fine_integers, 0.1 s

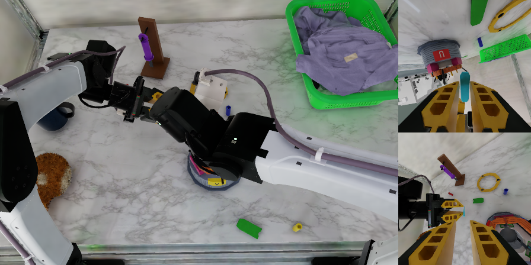R 304 59 192, 74 28 -62, -7 -88 -48, 21. L 348 104 121, -8 -87 -48, 92 -24 29, 15. Camera -4 8 696, 45 4 -89, -1 -100 -5
30383,5872,19243,-24705,3572,-10658,2113,34773,10404,12067,18301,11744,-7857,1515

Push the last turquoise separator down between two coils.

30344,5787,18981,-24811,3550,-10634,2100,34930,10290,12169,18260,11708,-7846,0
